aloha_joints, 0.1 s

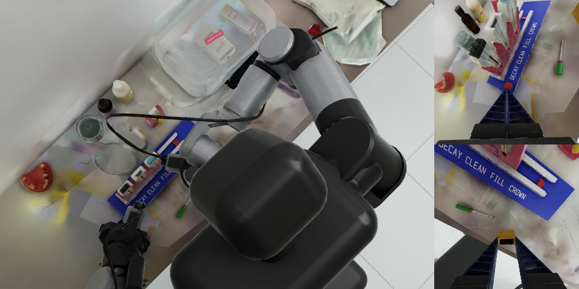R joints -66 -35 86 -118 -54 81 -24, 202 -52 56, 4 5 -100, 59 -81 -1, 36. L joints -12 72 -61 -126 -3 31 61, 268 174 51, 49 -43 -76, -83 -48 -27, 3. Camera 55 67 1439, 14 -13 -98, -69 -72 0
[-0.208, 1.260, -1.070, -2.204, -0.059, 0.546, 1.069, 0.03, -1.144, -0.613, 1.496, -2.066, -0.936, 1.411, -0.420, 0.35]

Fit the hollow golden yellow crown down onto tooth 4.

[-0.307, 1.340, -1.078, -2.293, 0.141, 0.580, 1.046, 0.15, -1.130, -0.715, 1.481, -2.198, -0.835, 1.363, -0.380, 0.00]
